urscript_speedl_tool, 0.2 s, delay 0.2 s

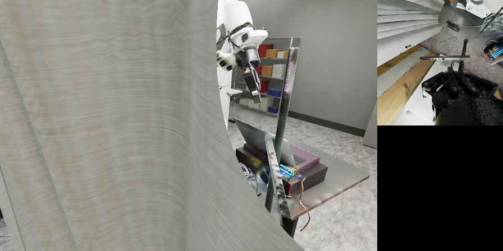R 224 172 650, 18 85 -50, 51 35 79, 0. Camera 728, 0 38 93, 100 0 0

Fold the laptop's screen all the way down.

speedl(in_tool([-0.008, 0.136, 0.043, -0.26, 0.09, -0.36]), a=5)
rq_move(255)
